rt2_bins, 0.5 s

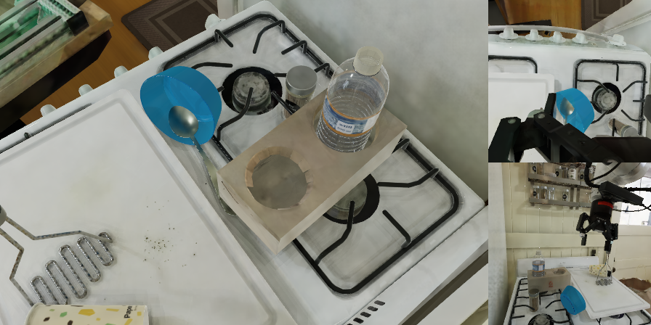R 370 163 300, -22 26 -94, 21 95 22, 87. Camera 752 -13 548, -31 34 -89, 75 66 -1

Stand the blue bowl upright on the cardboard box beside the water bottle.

0 135 108 89 131 146 76 65
